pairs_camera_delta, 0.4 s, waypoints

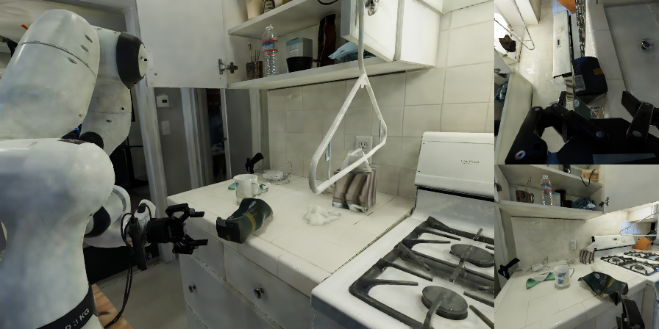R -116 182 724, 100 -5 -5, 6 95 30, 89. Camera 356, -6 -97 -21

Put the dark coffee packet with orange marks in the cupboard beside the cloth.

position x=+57 y=-6 z=-5 rotation rx=-0.5 ry=+0.9 rz=+0.8
